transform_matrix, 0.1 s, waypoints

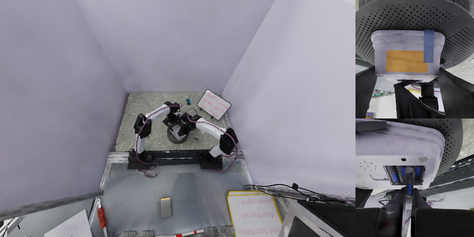R 174 -38 125, 2 28 -96, -74 -65 -20, 9. L 242 9 120, -16 -13 -98, 67 -74 -1, 84. Camera -160 12 972, 50 -3 -87, 1 -100 3
right matrix: 0.677 -0.736 0.022 0.174 -0.711 -0.646 0.277 -0.038 -0.189 -0.203 -0.961 0.125; gripper: 0.009
left matrix: 0.727 0.667 -0.164 0.242 0.654 -0.745 -0.133 0.009 -0.211 -0.010 -0.977 0.120; gripper: 0.084

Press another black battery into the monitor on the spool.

right matrix: 0.679 -0.734 0.010 0.174 -0.710 -0.653 0.262 -0.038 -0.186 -0.185 -0.965 0.120; gripper: 0.000
left matrix: 0.721 0.671 -0.174 0.244 0.676 -0.736 -0.040 0.021 -0.154 -0.089 -0.984 0.093; gripper: 0.043
